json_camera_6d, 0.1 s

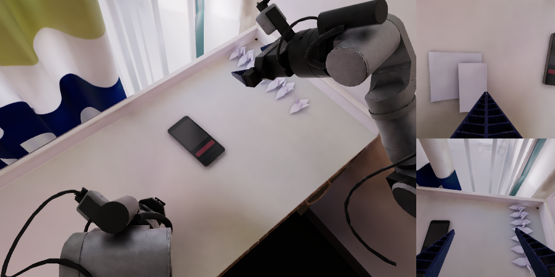R 96 -182 709, -57 -19 80, 69 -64 34, 103. L -130 173 635, -13 8 99, 55 -83 14, 1. Camera 713, 0 -50 -87
{"right": {"position": [0.096, -0.182, 0.709], "rotation": [-0.442, -0.748, -0.495, 0.691, -0.636, 0.344], "gripper": 0.103}, "left": {"position": [-0.130, 0.173, 0.635], "rotation": [-0.827, -0.559, -0.060, 0.548, -0.825, 0.137], "gripper": 0.001}}

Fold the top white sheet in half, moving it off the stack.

{"right": {"position": [0.096, -0.182, 0.709], "rotation": [-0.442, -0.748, -0.495, 0.691, -0.636, 0.344], "gripper": 0.103}, "left": {"position": [-0.102, 0.162, 0.637], "rotation": [-0.846, -0.530, -0.058, 0.528, -0.848, 0.041], "gripper": 0.000}}
